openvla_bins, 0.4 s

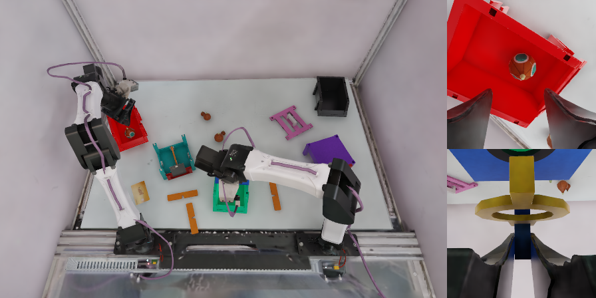R 31 16 891, 7 -6 100, -100 -4 6, 16. L -398 -119 1069, 24 19 95, 82 49 -30, 56. Camera 968, -3 -50 -87

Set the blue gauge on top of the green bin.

128 132 135 127 128 127 0 128 128 128 128 128 128 172
